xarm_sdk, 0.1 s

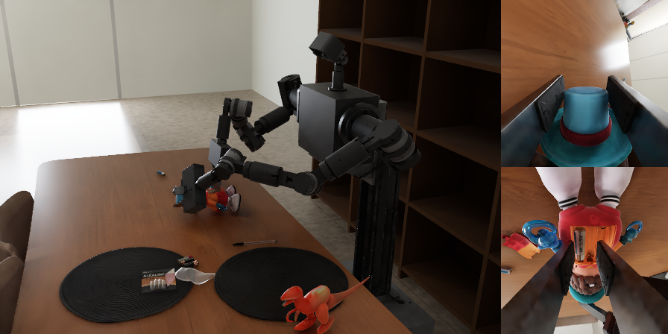R 447 -87 106, 18 7 -98, 3 100 8, 23. L 598 -77 75, 37 -74 -56, -14 -65 75, 45. Camera 946 1679 845, -32 -88 -34, -94 34 0
right.set_servo_cartesian([447.2, -87.5, 106.0, 175.4, 10.3, 177.5])
right.set_gripper_position(227)
left.set_servo_cartesian([598.1, -77.3, 74.8, 126.9, -20.1, 12.1])
left.set_gripper_position(444)

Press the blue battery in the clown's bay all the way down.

right.set_servo_cartesian([446.0, -86.6, 106.1, 175.5, 10.2, 177.5])
right.set_gripper_position(0)
left.set_gripper_position(375)
